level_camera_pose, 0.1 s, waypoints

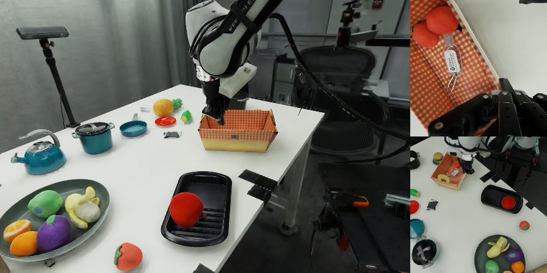R 42 334 703, 16 97 20, -60 25 -76, 0. Camera 472, -1 48 88, 100 3 0
R510584426516597520440525424000

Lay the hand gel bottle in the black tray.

R521585441507599510445513417053
